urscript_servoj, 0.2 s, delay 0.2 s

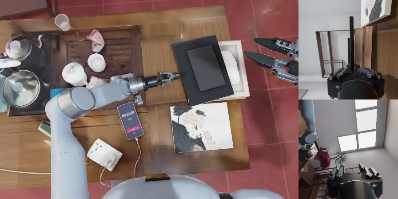R joints -107 5 120 111 53 25 -57, 344 -194 698, 41 91 0, 13 -6 99, 44. L joints 169 82 -62 -56 9 -16 -66, 500 -167 72, 15 -99 0, 1 0 -100, 12. Camera 166 15 1139, 22 -2 -98, -8 -100 0
servoj([-1.8665, 0.0939, 2.0862, 1.9414, 0.9334, 0.4421, -0.9880]) # right
rq_move(131) # right
servoj([2.9506, 1.4266, -1.0858, -0.9793, 0.1485, -0.2771, -1.1543]) # left
rq_move(221) # left

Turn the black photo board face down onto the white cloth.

rq_move(130) # right
servoj([2.9702, 1.4358, -1.0810, -0.9538, 0.1491, -0.2842, -1.1529]) # left
rq_move(255) # left
